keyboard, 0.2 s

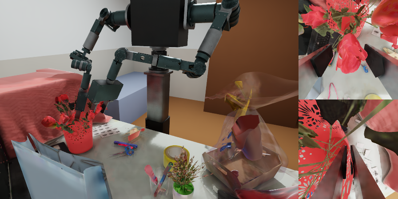R -395 427 870, -29 94 -16, -33 6 94, 5. L -240 331 752, -43 90 4, 51 21 84, 55. Base. Head 0 58. Camera 569, 0 34 94, 100 0 0

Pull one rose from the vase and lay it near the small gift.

R> x5 L> a3 f7 x5
